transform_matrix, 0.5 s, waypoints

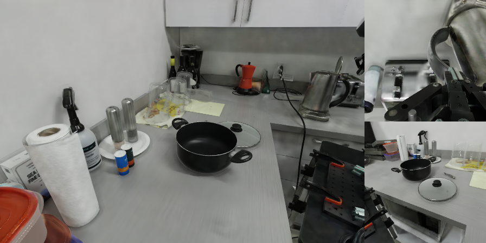R 136 -689 278, 17 -38 -91, 94 35 3, 0. Camera 254 646 492, 56 -68 -48, -77 -64 1
matrix: -0.310 0.936 0.168 0.136 0.856 0.351 -0.378 -0.689 -0.413 0.027 -0.910 0.278; gripper: 0.000

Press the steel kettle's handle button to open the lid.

matrix: -0.234 0.968 0.096 0.124 0.895 0.253 -0.367 -0.688 -0.379 0.001 -0.925 0.209
